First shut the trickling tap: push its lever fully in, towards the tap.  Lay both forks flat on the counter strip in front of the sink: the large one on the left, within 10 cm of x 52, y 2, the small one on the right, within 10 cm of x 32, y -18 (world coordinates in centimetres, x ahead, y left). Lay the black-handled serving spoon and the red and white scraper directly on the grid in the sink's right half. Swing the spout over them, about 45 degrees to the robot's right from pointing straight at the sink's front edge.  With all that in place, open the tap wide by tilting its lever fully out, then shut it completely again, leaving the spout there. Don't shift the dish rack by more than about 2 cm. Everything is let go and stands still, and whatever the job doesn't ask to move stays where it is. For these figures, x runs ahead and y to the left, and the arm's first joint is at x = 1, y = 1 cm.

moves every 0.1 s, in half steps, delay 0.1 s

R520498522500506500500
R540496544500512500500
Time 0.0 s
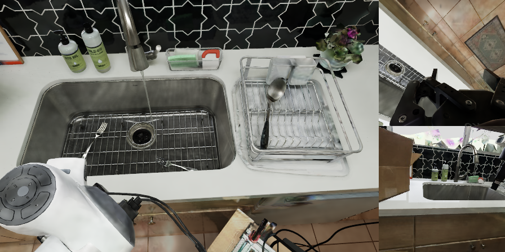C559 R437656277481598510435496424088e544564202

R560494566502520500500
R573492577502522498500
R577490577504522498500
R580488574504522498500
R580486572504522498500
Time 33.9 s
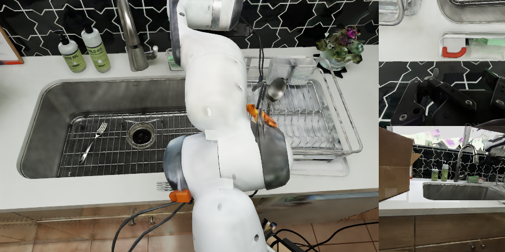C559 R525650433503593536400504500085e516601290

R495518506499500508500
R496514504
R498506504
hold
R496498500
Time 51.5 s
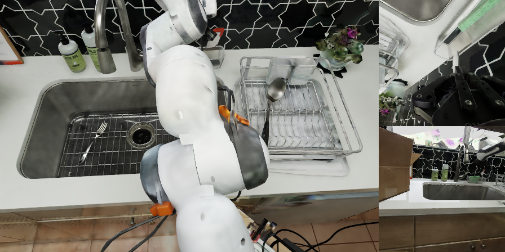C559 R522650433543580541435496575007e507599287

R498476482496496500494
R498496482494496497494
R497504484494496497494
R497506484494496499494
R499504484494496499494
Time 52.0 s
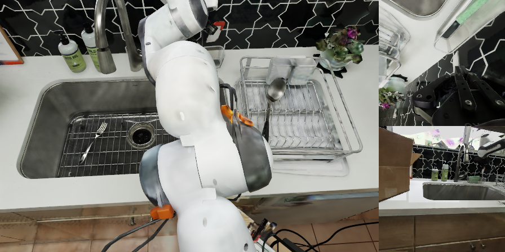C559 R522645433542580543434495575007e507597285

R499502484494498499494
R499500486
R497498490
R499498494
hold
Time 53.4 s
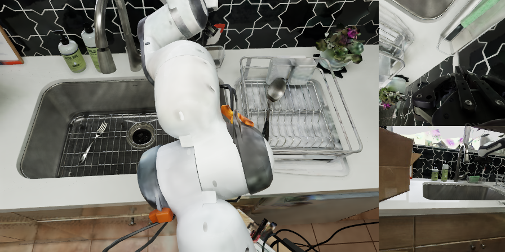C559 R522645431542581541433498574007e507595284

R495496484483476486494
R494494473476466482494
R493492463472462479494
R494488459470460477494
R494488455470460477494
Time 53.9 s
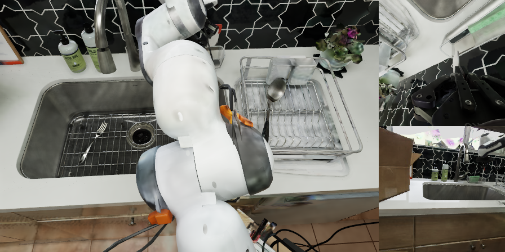C559 R521645428543582538422511562007e506595283

R494488453470460475494
R494490453468460475494
R494494453468458475494
R494498453470458475494
R496504451470458475494
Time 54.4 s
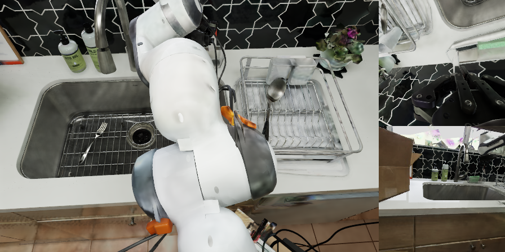C559 R519644422545583533413533536007e506591280

R497510449470458475494
R497518447470458475494
R497524445470458475494
R495536443470458475494
R495546441470458475494
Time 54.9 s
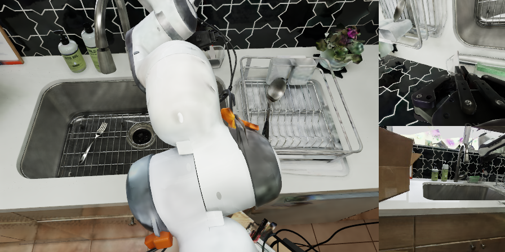C559 R518648414549582529413550505007e505587276

R493558441472460477494
R493568445476460480494
R496554457483466484494
R496556459485468485494
R496558457483466484494
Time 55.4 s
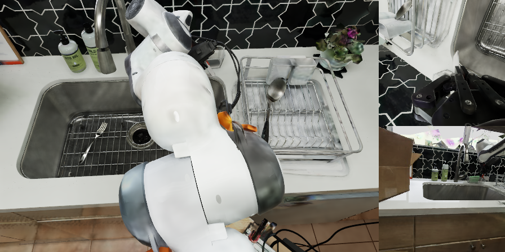C559 R517661404554581525422559477007e504583272

R495552461485470487494
R494558461485468487494
R494560461485466485494
R493552465487468487494
R491556463485468487494
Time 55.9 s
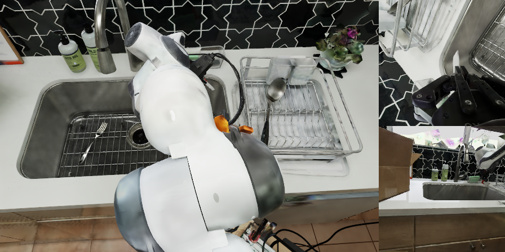C559 R516674396557579524434561456007e503582271

R492560461483466486494
R493552467487468487494
R491556467485468487494
R489562467485466487494
R490556473487468487494
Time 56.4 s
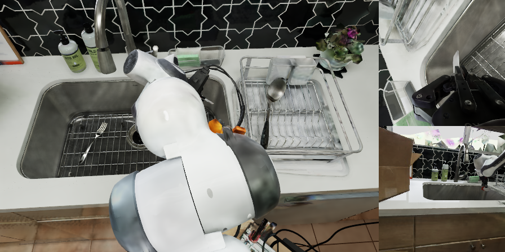C559 R515687388560577524449559438007e502582270

R486564483487468487494
R483572492485470487494
R480578500487470489494
R476586518489474489494
R473588534491476491494
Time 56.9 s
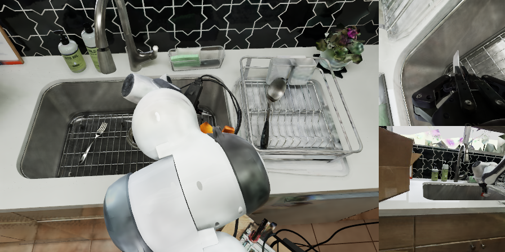C559 R513700382562575524465554424007e499584271

R470586547493478491494
R466584565497482494494
R463584575499484494494
R465578577500486496494
R472576568502490498494
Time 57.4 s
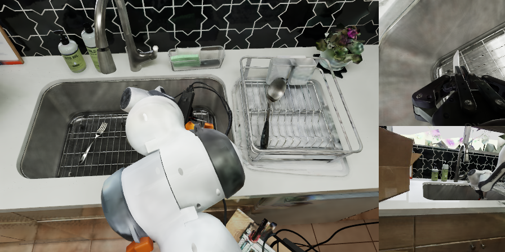C559 R509715385563573525475550417007e494594278

R479576558502492500494
R483560549502494502494
R488546541504496502494
R491530535504496504494
R489520529504496504494
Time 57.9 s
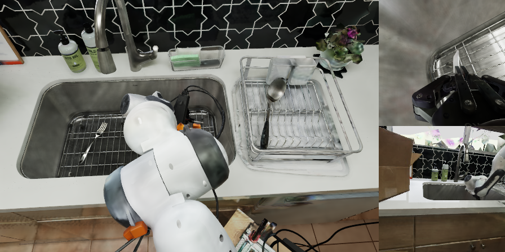C559 R506726389565572526479550416007e491604283

R490516525504498504514
R490516519504498504507
R489524513504498504512
R487532509504498504500
R486540505506498505509
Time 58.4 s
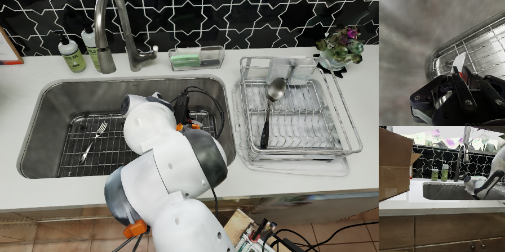C559 R506727390565572526480549415017e491606284

R486544505506498505505
R486544505506500505507
R487542507508500505500
R486530503508500505500
R484520501508500505500
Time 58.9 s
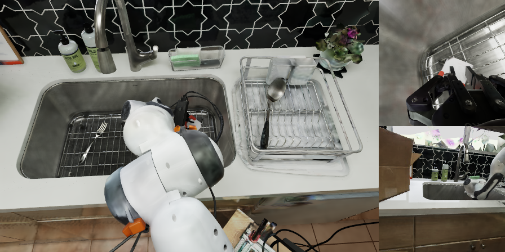C559 R506733387564572526480548415028e490608285

R484512499508500505500
R484508495508500505500
R487506491508500505500
R487504489508500505500
R489502491508500505500
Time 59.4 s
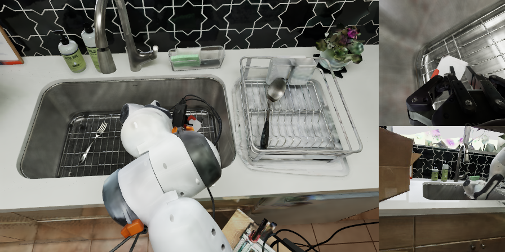C559 R504735385564572525480548415028e489609285

R490498497510498505500
R494494501510498505500
R496494504508498505500
R497492506508500505500
R497492506508500505500
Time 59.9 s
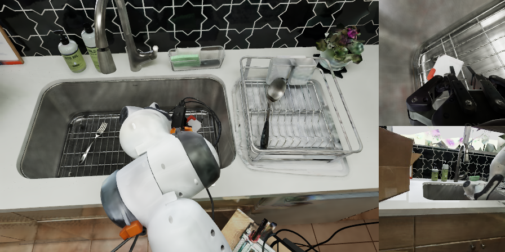C559 R503736384564572526480548415028e488608284

R498494504506500503500
R500496502
hold
hold
hold
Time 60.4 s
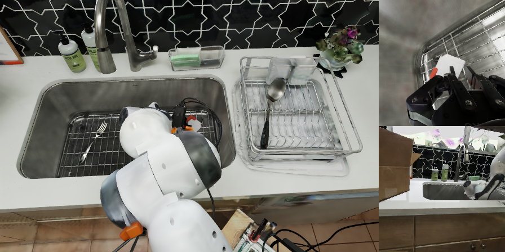C559 R503735384563572528479551416028e489607284

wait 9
R496474500
R490450495
R501420486502504502500
R516398473500508504500
R540376457499514506500
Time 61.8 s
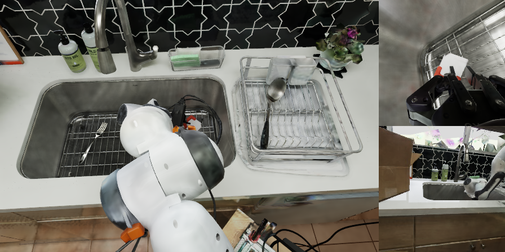C559 R502730385562573529478552417028e490603282

R557362445499518508500
R568354436497520512500
R571352430497522514500
R569354428495522514500
R567356426495522514500
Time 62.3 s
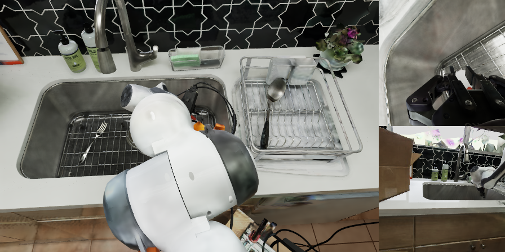C559 R511705381561575525467554422028e499586273

R563360427496526518500
R561364427498530522500
R554378433500536526500
R548392438499540528500
R539410447501542530500
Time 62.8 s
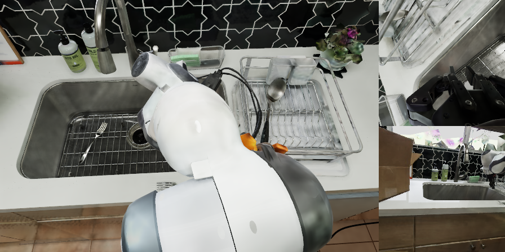C559 R523678373557581517447551432028e510572258

R530424455501542530500
R524436462501544530500
R519440468503546530500
R516444473503548530505
R516444477505550531505
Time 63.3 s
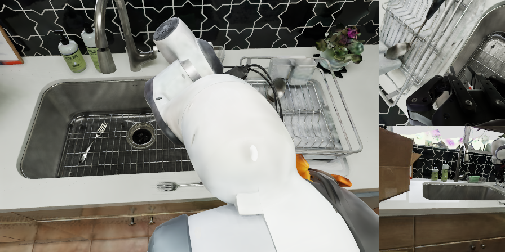C559 R530663366545589506423542452029e518566249

R516446479505550531505
R518448480505550531500
R524452478505550531500
R528454476505550531500
R539458473505550533500
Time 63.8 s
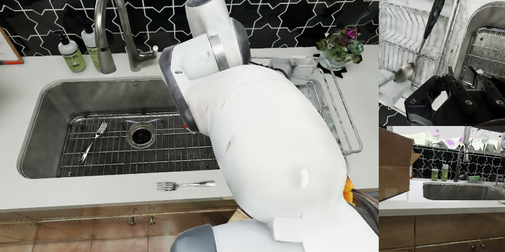C559 R536653362530595499407529479034e522564245

R545462470507550533500
R557474467505546531500
R563484466505542529500
R557494467504534524500
R551504467502528522500
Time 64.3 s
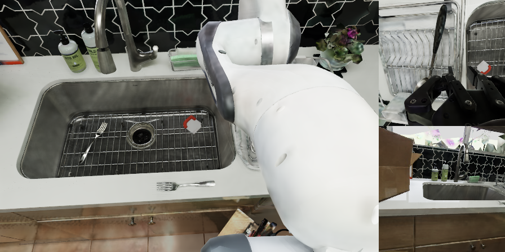C559 R550647357514599498401514508034e527563240

R541508472502522518500
R532510477503518516500
R524510482503516516500
R513508489503512514500
R509508493505510512500
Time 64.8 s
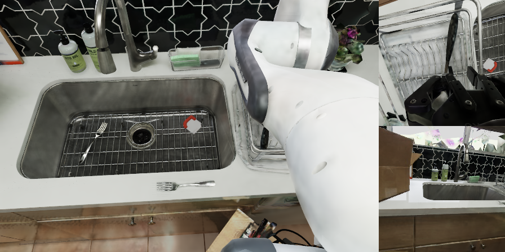C559 R561647352507600498403507521034e530562238

R506506497505508511500
R504506496505506511500
R504506498505506511500
R504506498505506511500
R504506500505506511500
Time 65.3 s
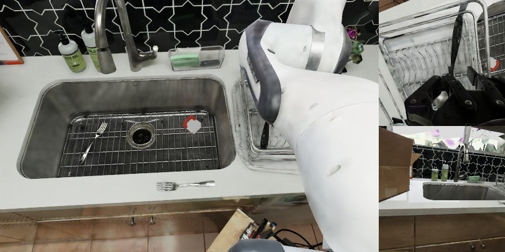C559 R564648350505600498403505525034e531562237

R502506502505504511500
R498504504505502509500
R493504505505502509500
R489502507505500509500
R487502507503500508500
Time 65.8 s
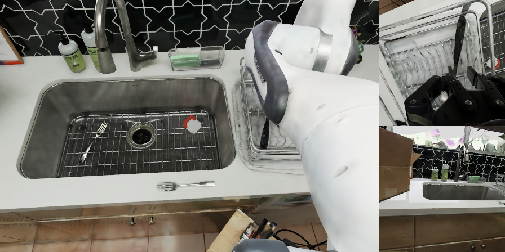C559 R566648349503600498404504528034e531562236

R489502507503500508500
R489502507503500506500
R491502507503498506500
R493502505
R494502503
R498502502
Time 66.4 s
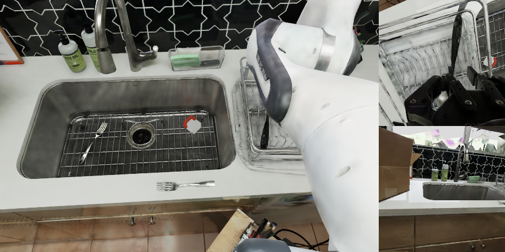C559 R565648350500600500404500528034e532562236

hold
hold
hold
hold
R502530502500504498500
R502560504500508498500
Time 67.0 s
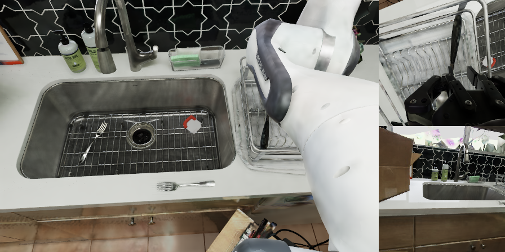C559 R565649350499600500404499528034e532562237

R502560502498508500500
R504570502498508500500
R503568506498510498500
R505568507498510498500
R503552506498508498500
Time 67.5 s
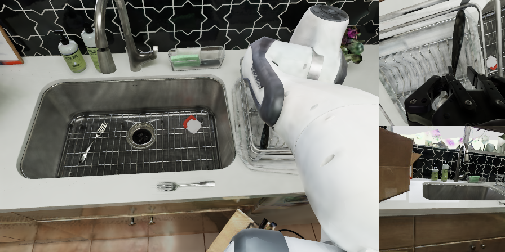C559 R565660350499600500404499529034e531562239

R504544504498508498500
R503536506498506498500
R504534504500506498500
R504532504
R504528504
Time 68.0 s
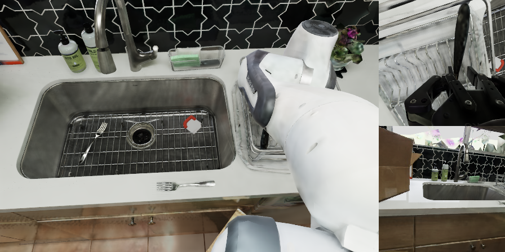C559 R565667350499600500405499530034e530563241

R504526504
R506524505
R506520505
R506518505
R506516505
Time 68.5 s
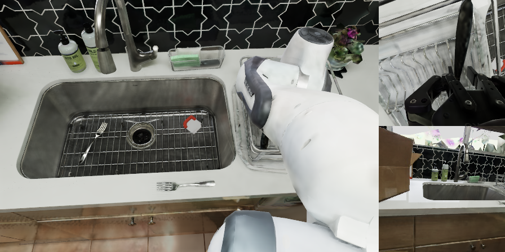C559 R565671350500600501405499531034e530563243

R506514505
R506510505
R506508503
R506506503
R506506503
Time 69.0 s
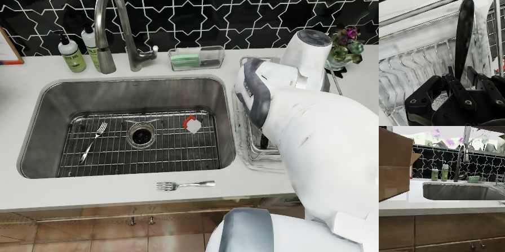C559 R565672350500600501405500531034e530564243

R504506504
R504504504
R504504504
R504500504
R504498504
R502496504
R500496504
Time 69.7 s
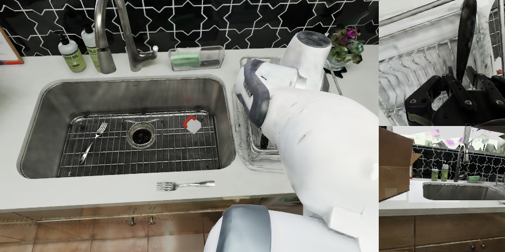C559 R566673350500600500405500532034e530564244

hold
hold
hold
hold
hold
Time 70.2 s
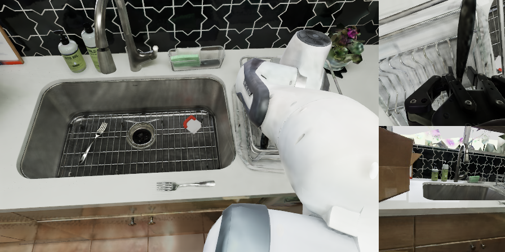C559 R566673351500600501405500533034e530564244

hold
hold
hold
R500500498498500502485
R500500498498500502485
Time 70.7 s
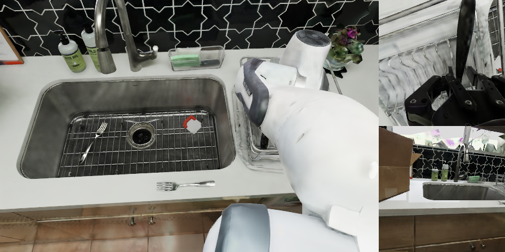C559 R565673351500600501405500533033e530564245

R500500498498500500488
hold
hold
hold
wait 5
R500498500500500500481
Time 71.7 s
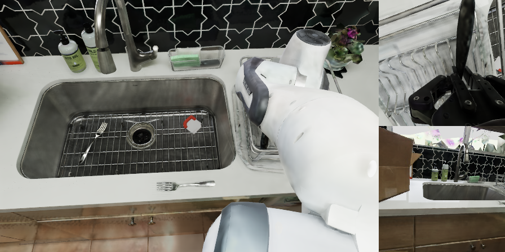C559 R565673351500600500406500533019e530564245

R500498500500500500481
R500500500500500500485
R500500500500500500486
R500500500500500500486
R500500500500500500486
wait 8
R504466500
R508434501
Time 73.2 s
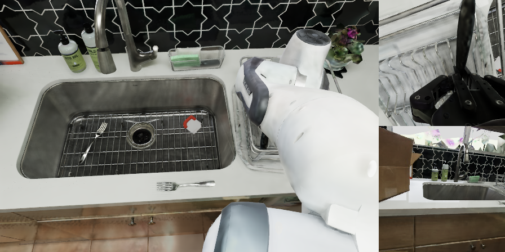C559 R565673351500600500406500533014e530564244

R512394501
R516362499
R504360498504496500490
R492372497504494500490
R464404501504488500490
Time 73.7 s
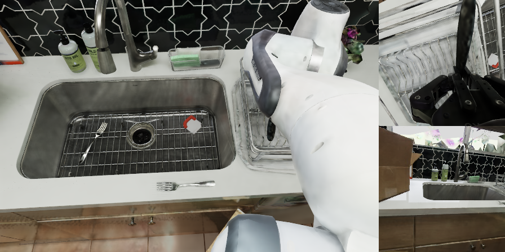C559 R566655352499600499405500532014e530563241

R437430506504482498490
R415460510504476498490
R404476513506474499490
R405486511506474499490
R433490504506480499490
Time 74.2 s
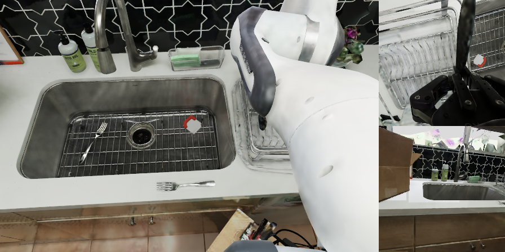C559 R553644355499600501402498522014e530562237

R435492504506480499490
R431492506508478499490
R419492509508474501490
R435494506508476501490
R431502510510474501490
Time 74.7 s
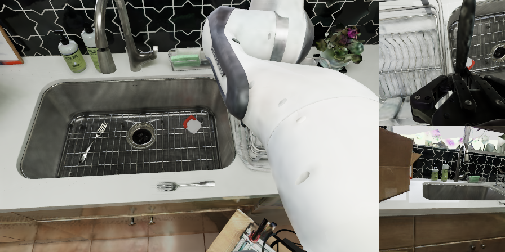C559 R539643357499600502401498510014e528562237

R429510512512472501490
R416516514512470501490
R433516508510476501490
R435528508510474503490
R437542508510472503490
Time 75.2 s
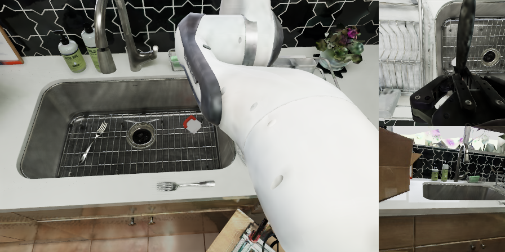C559 R525644359499600505400499496014e526562237

R433554512512468503490
R433572510510468505490
R437582508510468505490
R443590509510470505490
R461568506510476505490
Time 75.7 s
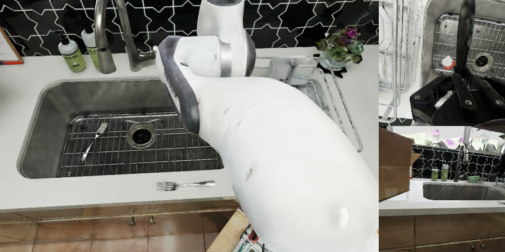C559 R514655361498600507402499480014e524562239

R465570505510478505490
R468572503510478505490
R466584503510476505490
R472568501508480505490
R470572501508480505490
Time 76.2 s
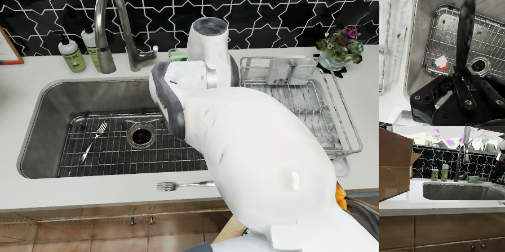C559 R508669362496599509405499468014e521564243

R470574503510478505490
R466584503510476505490
R472568501508480505490
R474572502508482503490
R474576504510482503490
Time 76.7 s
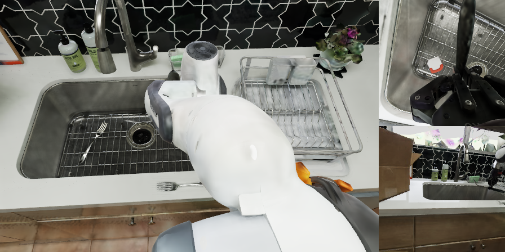C559 R503683362494599510410499457014e518566249

R472584503510482505490
R478568502508486503490
R482572502508488503490
R484576505508488503490
R482584502508488503490
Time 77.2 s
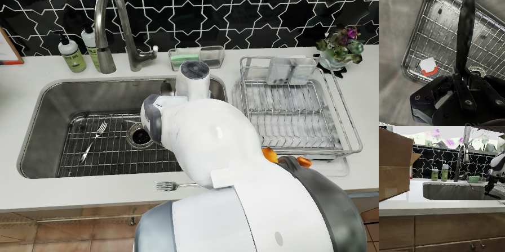C559 R498697362492599511413499450014e513569255

R488568501506490503490
R490572503506494501490
R491576505506496503490
R489584505508496503490
R493568507506496501490
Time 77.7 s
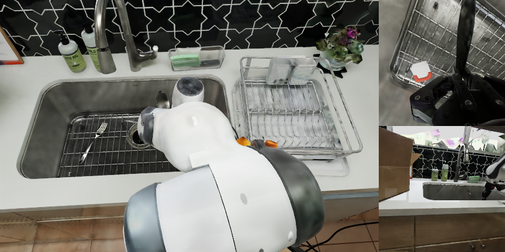C559 R494711361491599512415499447014e509575263

R495572508506496501490
R493572511506498501490
R491572513508498503490
R495560514506498501490
R499552514506498501490
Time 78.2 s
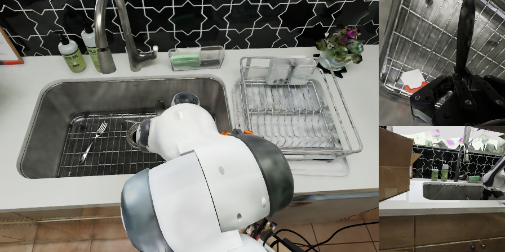C559 R492725360491599512415499447014e506581271

R501542514506498501490
R503536514508498503490
R505530512508498503490
R505524511506498501490
R507520511506498501490
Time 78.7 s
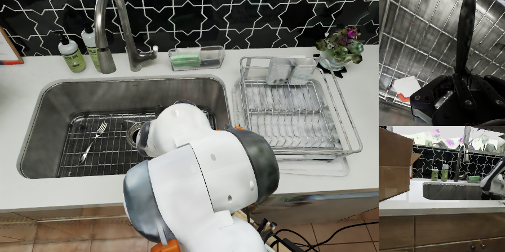C559 R491734360491599512415499447014e505586276

R505516511506498501490
R503512510506498501490
R505510511506498501490
R505510509506498501490
R505508509506498501490
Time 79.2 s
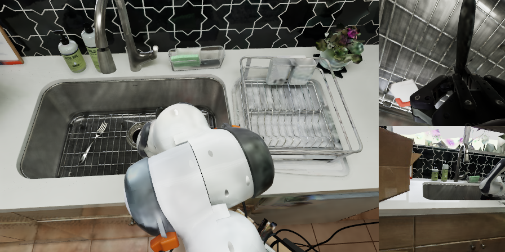C559 R491737361491599511415499447014e504589278

R507506509506498501490
R507502509508498501531
R507500509508498503531
R507498507506496503530
R508498505506496501521
